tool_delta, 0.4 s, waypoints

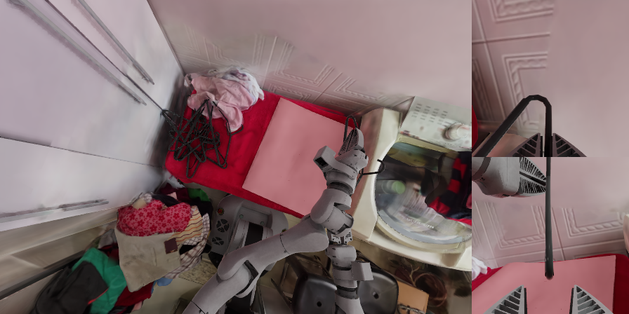R 384 712 -120, 3 14 99, 97 25 -7, 39. L 415 609 171, 51 35 79, 26 -93 25, 7. Camera 876, -1 99 14, 100 1 0

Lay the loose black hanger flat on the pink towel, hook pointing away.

R525499586500501499501 L500500500500500500493
